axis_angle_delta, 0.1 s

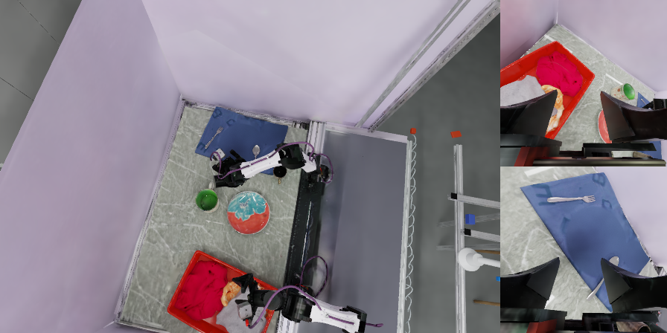R 420 -258 91, 45 -72 -53, -63 -67 39, 82. L 261 310 285, 93 20 -31, 32 -86 40, 87. Camera 238 148 1460, 6 -27 -96, -98 -20 0

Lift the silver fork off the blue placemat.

right position: 3.1 -2.4 -0.4; rotation: 0.52 -0.46 -0.71 10.6; gripper: 8.6
left position: 0.0 0.0 0.0
